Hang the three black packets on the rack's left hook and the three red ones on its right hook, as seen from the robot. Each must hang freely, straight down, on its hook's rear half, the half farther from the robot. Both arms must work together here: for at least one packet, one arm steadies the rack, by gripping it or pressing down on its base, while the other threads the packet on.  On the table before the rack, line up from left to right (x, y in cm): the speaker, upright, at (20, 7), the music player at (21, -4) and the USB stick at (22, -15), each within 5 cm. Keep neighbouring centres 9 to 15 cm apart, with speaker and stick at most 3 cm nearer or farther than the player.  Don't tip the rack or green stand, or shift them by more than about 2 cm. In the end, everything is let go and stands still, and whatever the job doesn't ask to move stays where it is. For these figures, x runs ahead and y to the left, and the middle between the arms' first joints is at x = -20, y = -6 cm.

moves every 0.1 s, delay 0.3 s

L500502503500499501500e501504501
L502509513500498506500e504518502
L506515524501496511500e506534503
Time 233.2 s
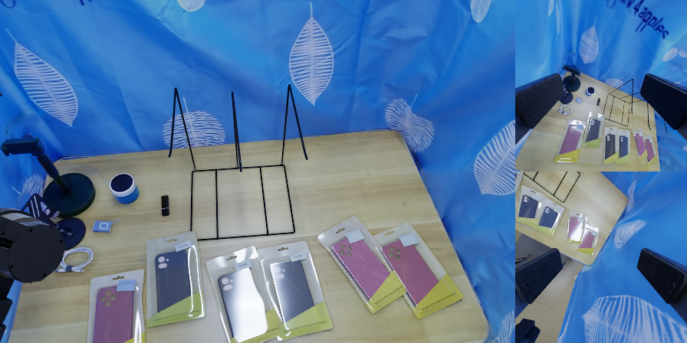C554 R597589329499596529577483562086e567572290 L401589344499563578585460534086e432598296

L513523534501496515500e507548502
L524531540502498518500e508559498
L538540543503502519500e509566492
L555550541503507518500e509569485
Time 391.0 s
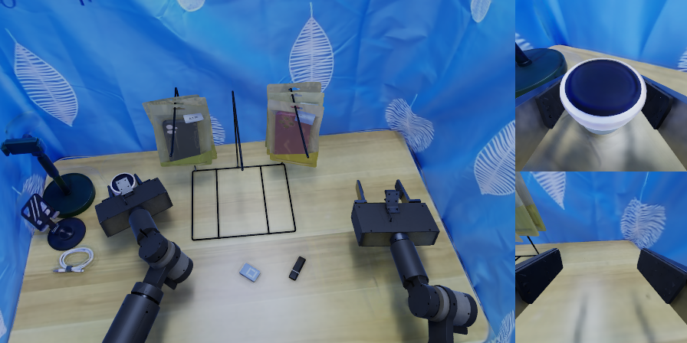C554 R569687378498526597600500502085e573685238 L412703389453544577585500552062e430674265

L502487497
L501487497e494502502
L501492499e493502503
L499498500
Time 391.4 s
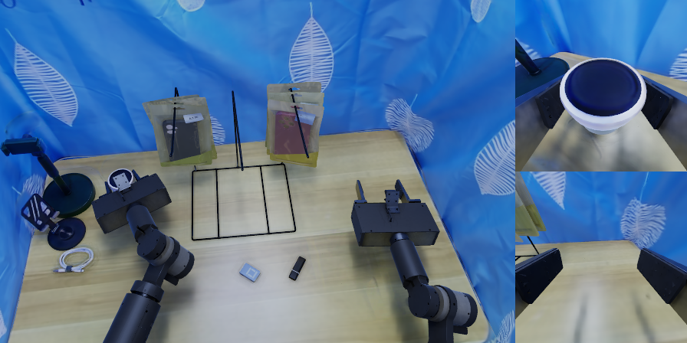C554 R569687378498526597600500502085e573685238 L412697388453543577585500552062e431674265

hold
hold
hold
L504499497e500501498
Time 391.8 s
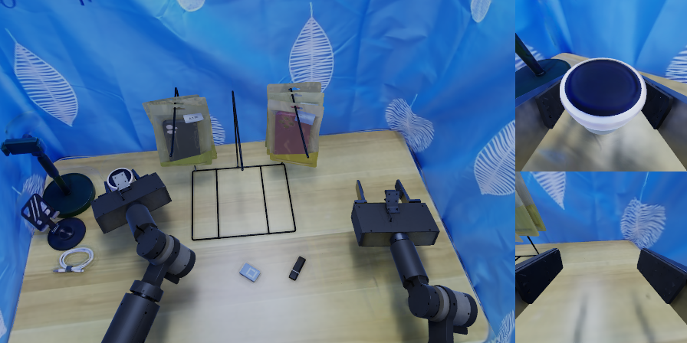C554 R569687378498526597600500502085e573685238 L413695387453544577585500552062e430675264

L514500488500502502500e501505491
L528500477501504503500e501510482
L541502464501505503500e502513475
L552502453500506503500e502514469
L560503443500507502500e502513466
L563504436500509500500e501512463
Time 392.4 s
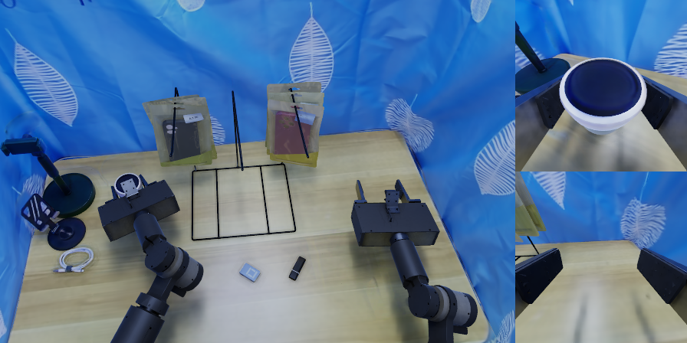C554 R569687378498526597600500502085e573685238 L421695381455541579587502549062e430677259

L561504432499509499500e500510463
L555503432499509498500e499508466
L546502439499508497500e498506471
L533502451498506497500e499503478
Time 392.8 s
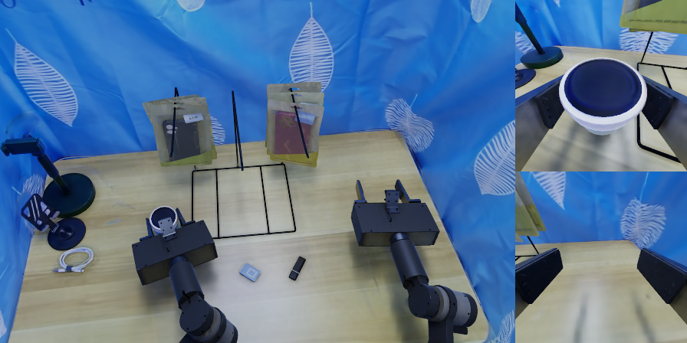C554 R569687378498526597600500502085e573685238 L447696357463540584592504539062e430683245

L519501470498504498500e499502486
L507501489e499501494
L501500498
hold
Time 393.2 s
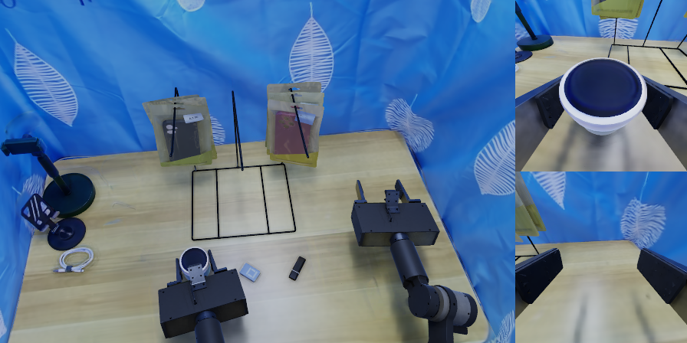C554 R569687378498526597600500502085e573685238 L464696334474543586596501528062e430685235

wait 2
L500506500
L500511500
L500512500
L500511500
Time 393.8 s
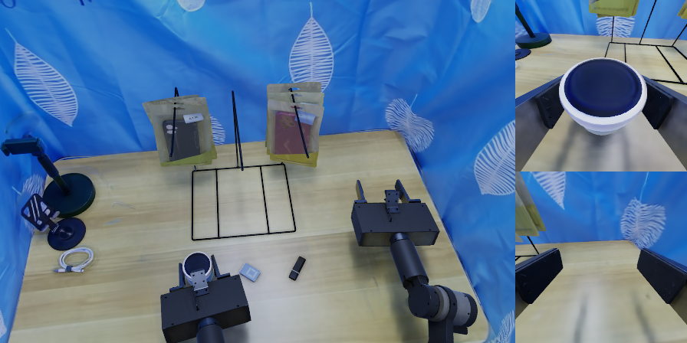C554 R569687378498526597600500502085e573685238 L466697332475544586596500528062e430685234

L500510500
L500506500
L500504500
L500505500
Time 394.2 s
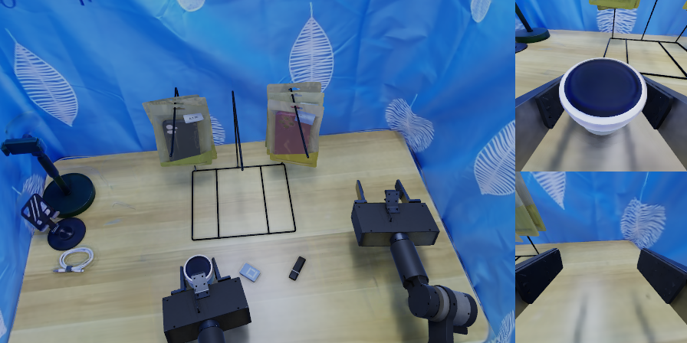C554 R569687378498526597600500502085e573685238 L466701332475544586596500528062e429685233

L500503500500500500525e501500494
L500501500500500500525e502500494
L500501499500500500508
hold
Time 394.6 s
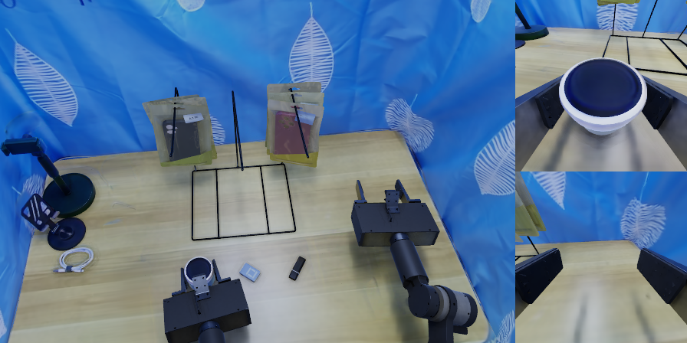C554 R569687378498526597600500502085e573685238 L466703332475544586596500528070e429686233

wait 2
L500494500
L500488500
L500486500
L500486500
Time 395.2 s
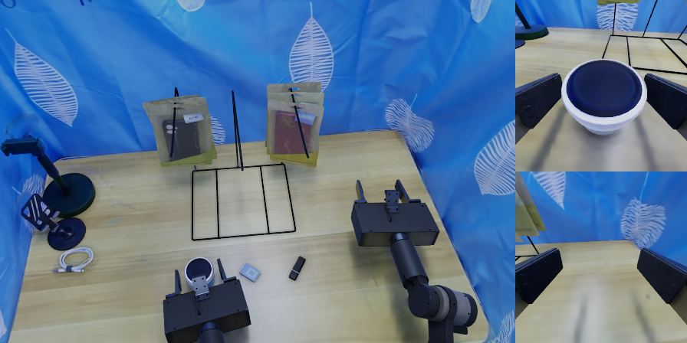C554 R569687378498526597600500502085e573685238 L466703332475544586596500528086e429685232

L500487500
L500493500
hold
hold
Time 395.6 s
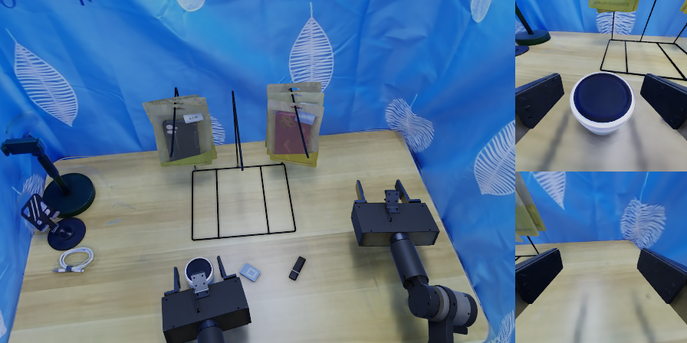C554 R569687378498526597600500502085e573685238 L466698332475544586596501527086e431685232

hold
L494497501500499500500e498500503
L480488505498496499500e495501512
L466478507495494498500e492501523
L460470506494495497500e489500531
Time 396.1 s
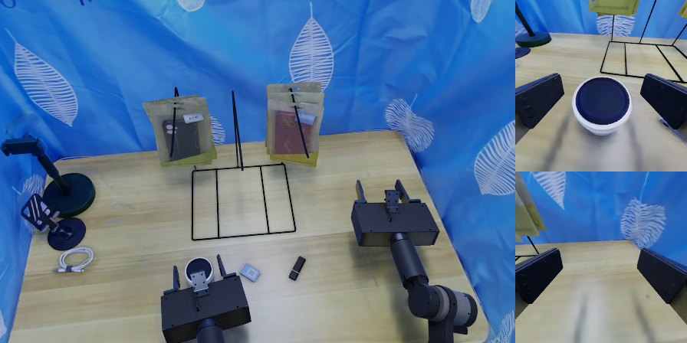C554 R569687378498526597600500502085e573685238 L465696332475544586596500528086e431685233

L461467503493498496500e487498535
L466467499493501497500e487496536
L474470495494504498500e488494533
L483476494496505498500e490494526
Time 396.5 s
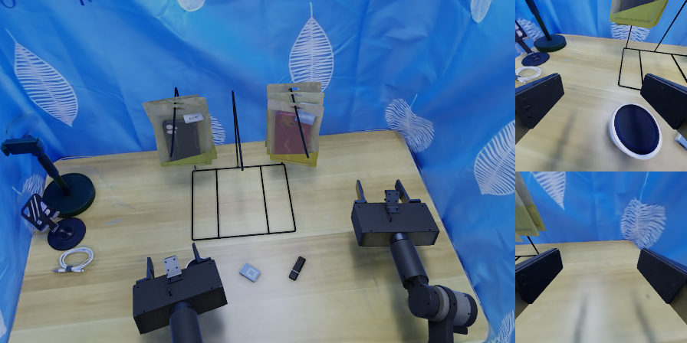C554 R569687378498526597600500502085e573685238 L451686334471551581594500534086e428685242

L491485496498504499500e494496516
L496494498e497498506
hold
hold
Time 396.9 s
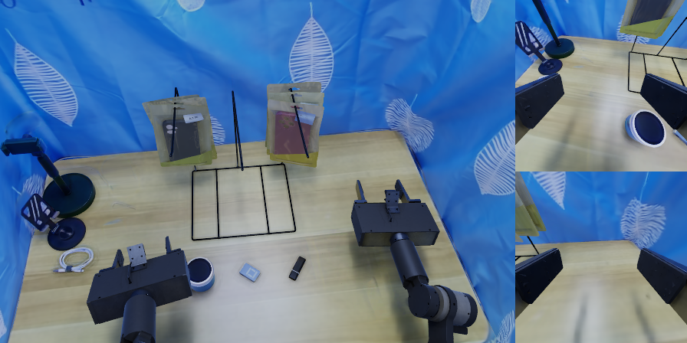C554 R569687378498526597600500502085e573685238 L442675332477558578596500529086e423683254

hold
hold
hold
hold
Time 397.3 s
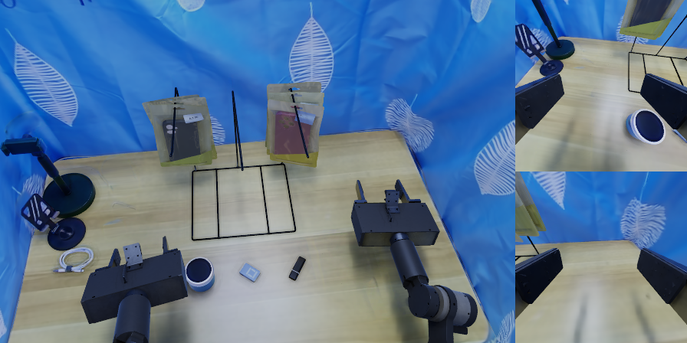C554 R569687378498526597600500502085e573685238 L441674331477558578596500528086e422682255

hold
hold
hold
hold
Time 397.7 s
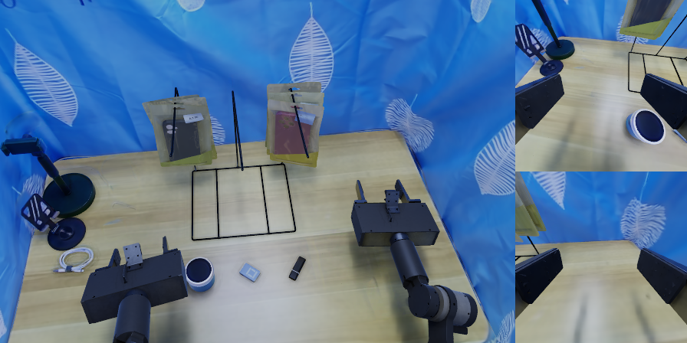C554 R569687378498526597600500502085e573685238 L441674331477558578596500528086e422682255

hold
hold
hold
hold
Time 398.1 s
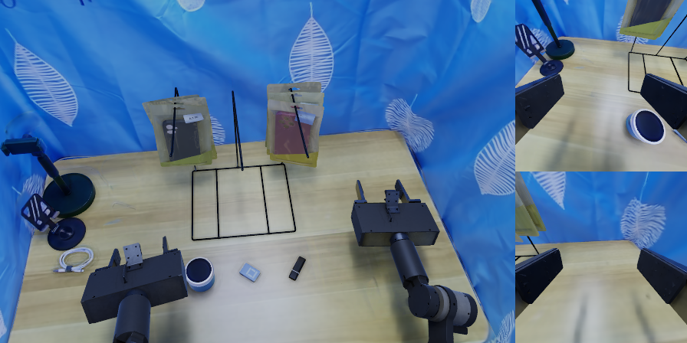C554 R569687378498526597600500502085e573685238 L441674331478558578596500528086e422682255

done
